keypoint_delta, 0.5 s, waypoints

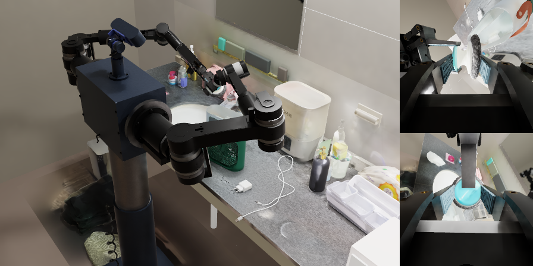R 63 925 1714, -3 53 85, 75 -55 37, 47. L 55 932 1744, 64 46 -62, 17 70 69, 44. Camera 1310, 0 56 83, 100 0 0

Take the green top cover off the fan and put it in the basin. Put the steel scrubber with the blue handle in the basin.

R500500500484511492516489508 L500500500499495494501505506
